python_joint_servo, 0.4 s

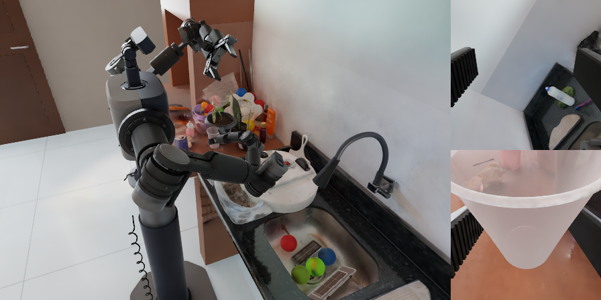R joints -33 98 12 -59 102 43 -59, 375 262 64, -15 85 -50, 98 17 0, 64. L joints -34 88 -12 -98 -111 13 42, 239 -235 627, -14 -98 -11, -53 17 -83, 72. Camera -67 -994 902, 31 77 -56, 93 -37 0
right.servo_j([-0.575, 1.706, 0.215, -1.026, 1.775, 0.751, -1.032])
right.gripper.move(0.064)
left.servo_j([-0.587, 1.530, -0.202, -1.719, -1.929, 0.226, 0.728])
left.gripper.move(0.072)

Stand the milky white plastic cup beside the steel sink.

right.servo_j([-0.555, 1.660, 0.224, -1.060, 1.792, 0.793, -1.059])
right.gripper.move(0.062)
left.servo_j([-0.576, 1.529, -0.197, -1.718, -1.924, 0.220, 0.736])
left.gripper.move(0.075)
